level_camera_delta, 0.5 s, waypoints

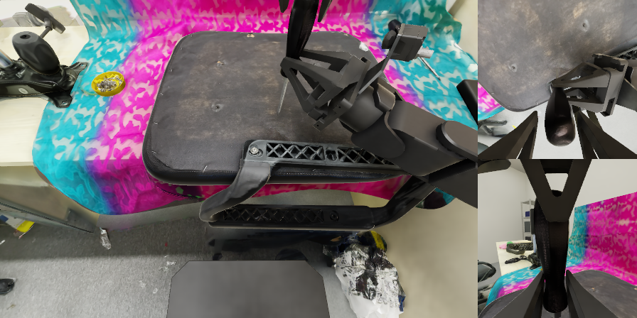R 75 187 271, -82 -31 48, 51 0 86, 22. L 73 118 274, 1 100 1, 87 0 -49, 42. Base. Camera 400, -1 86 51, 100 1 0

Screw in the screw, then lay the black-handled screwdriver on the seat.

R500500500500500500478 L498518500499499501496 B500500500
